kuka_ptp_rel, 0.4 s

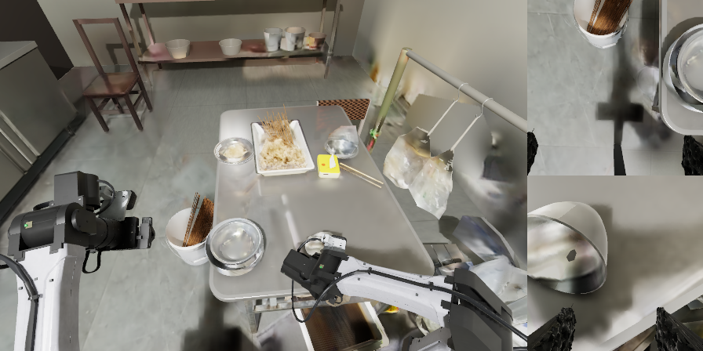R joints 54 92 60 -58 47 75, 259 -169 128, 59 -44 -68, -44 -88 19, 51. L joints 13 78 99 -85 6 10, 275 353 315, 46 -1 -89, 1 -100 2, 94. Camera -50 48 838, 69 -3 -72, -6 -100 -2

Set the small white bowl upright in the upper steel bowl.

R: PTP_REL {A1 2.40, A2 3.88, A3 -4.86, A4 5.67, A5 5.40, A6 2.70}
R: GRIP(45.2)
L: GRIP(94.0)
